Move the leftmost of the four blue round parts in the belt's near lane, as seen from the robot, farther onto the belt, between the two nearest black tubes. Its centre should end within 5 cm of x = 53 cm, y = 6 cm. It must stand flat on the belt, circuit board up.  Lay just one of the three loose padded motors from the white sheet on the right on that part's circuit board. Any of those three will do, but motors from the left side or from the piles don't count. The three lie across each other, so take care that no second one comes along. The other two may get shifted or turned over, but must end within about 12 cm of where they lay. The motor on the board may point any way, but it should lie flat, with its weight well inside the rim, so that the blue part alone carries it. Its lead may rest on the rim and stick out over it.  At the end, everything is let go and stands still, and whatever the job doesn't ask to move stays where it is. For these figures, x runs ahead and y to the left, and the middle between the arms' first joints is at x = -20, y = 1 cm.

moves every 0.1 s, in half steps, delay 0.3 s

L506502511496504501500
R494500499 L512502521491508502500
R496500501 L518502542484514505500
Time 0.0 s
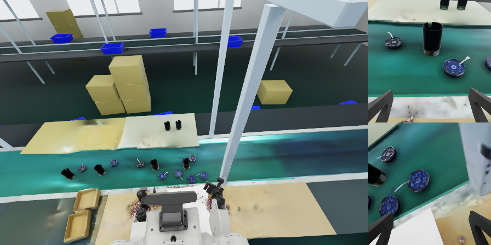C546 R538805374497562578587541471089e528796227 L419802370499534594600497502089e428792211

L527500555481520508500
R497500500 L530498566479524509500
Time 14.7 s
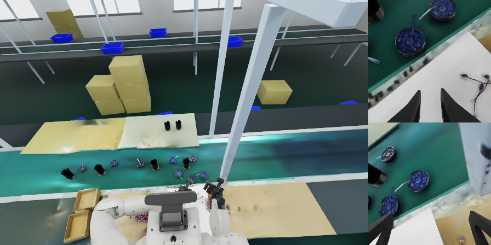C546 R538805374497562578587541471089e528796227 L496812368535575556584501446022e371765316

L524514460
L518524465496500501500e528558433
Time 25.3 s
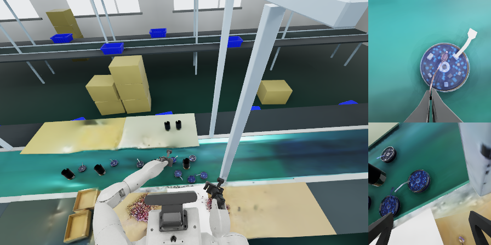C546 R538805374497562578587541471089e528796227 L452825437512586550597501474003e376754330

L504502499
L503502497
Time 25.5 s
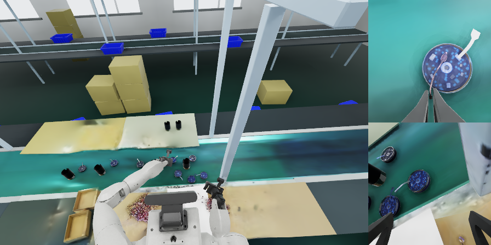C546 R538805374497562578587541471089e528796227 L451825438512586550597501474013e376754330

hold
hold
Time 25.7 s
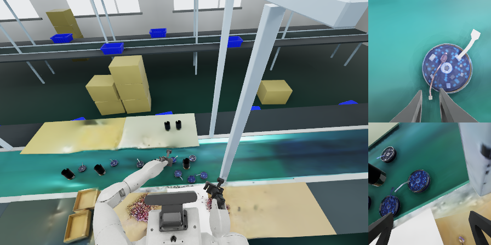C546 R538805374497562578587541471089e528796227 L451826438512586550597501474021e376754330

L500482500
L500466500503500497500
L500438497507500497500
L493416501510500497500e462466497
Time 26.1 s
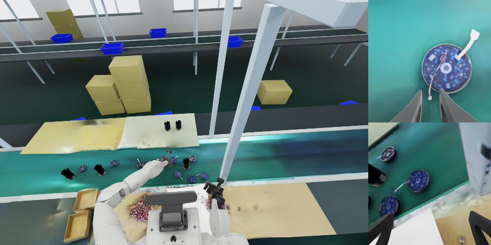C546 R538805374497562578587541471089e528796227 L452825438512586550597501474021e376754330

L483410495512500498500e454462494
L481408492512498498500
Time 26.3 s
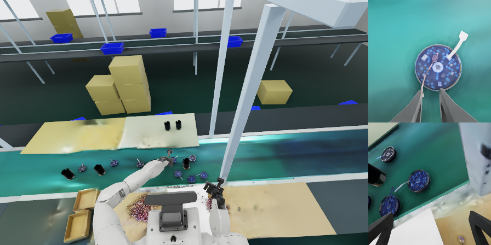C546 R538805374497562578587541471089e528796227 L454822436514585551596500473021e375754330

L486434489509498498500
L490460488506500498500
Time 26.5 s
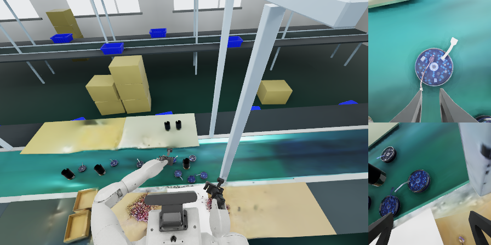C546 R538805374497562578587541471089e528796227 L454814436515583553596500473021e372751330

L492488491
L493498495
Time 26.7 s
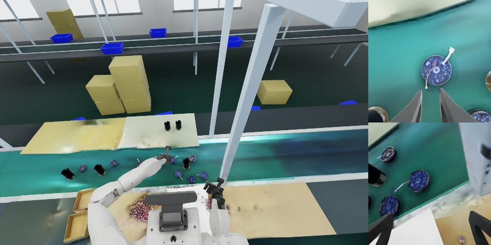C546 R538805374497562578587541471089e528796227 L453804436515581557596501473021e368748329

L494502499
L494502499
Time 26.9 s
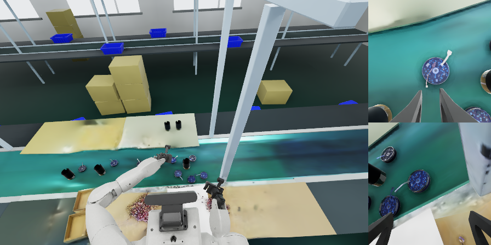C546 R538805374497562578587541471089e528796227 L453801435516579559596501473021e366747328

L494502499
L494502499
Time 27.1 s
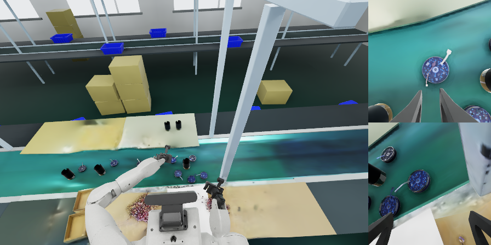C546 R538805374497562578587541471089e528796227 L453801434516579559596501473021e366747328

hold
hold
hold
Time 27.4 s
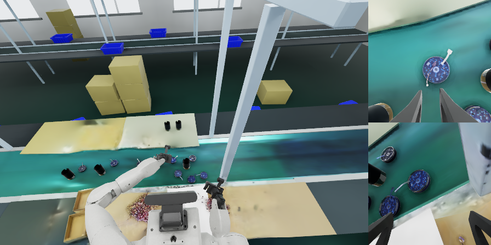C546 R538805374497562578587541471089e528796227 L452801434516579559596501473021e366747328

hold
hold
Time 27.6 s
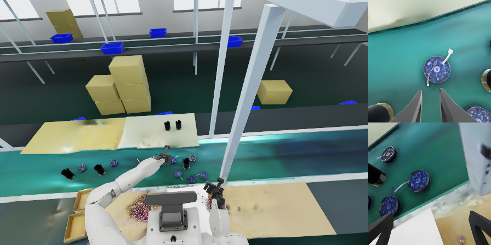C546 R538805374497562578587541471089e528796227 L452801434516579559596501473021e366747328

hold
hold
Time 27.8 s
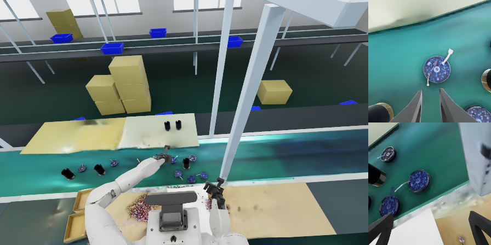C546 R538805374497562578587541471089e528796227 L452801434516579559596501473021e366747328

hold
hold
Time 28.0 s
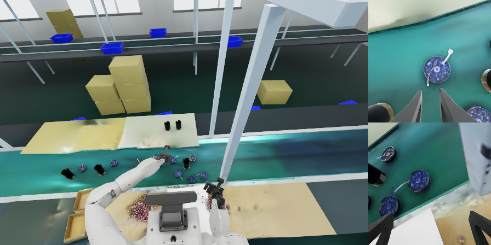C546 R538805374497562578587541471089e528796227 L452801434516579559596501473021e366747328

hold
hold
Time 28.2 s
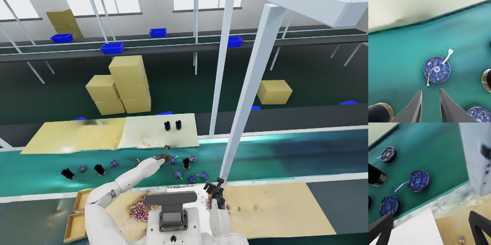C546 R538805374497562578587541471089e528796227 L452801434516579559596501473021e366747328

hold
hold
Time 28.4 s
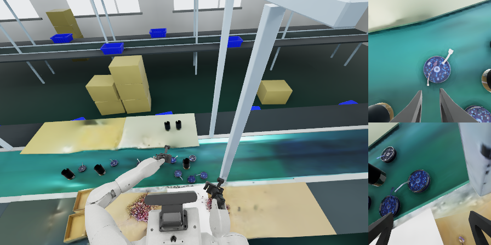C546 R538805374497562578587541471089e528796227 L452801434516579559596501473021e366747328

hold
hold
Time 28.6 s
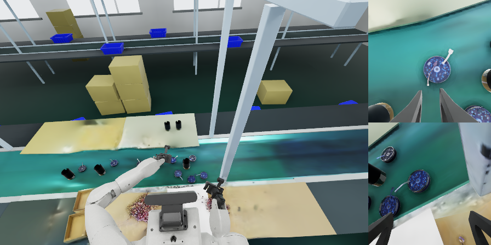C546 R538805374497562578587541471089e528796227 L452801434516579559596501473021e366747328

done
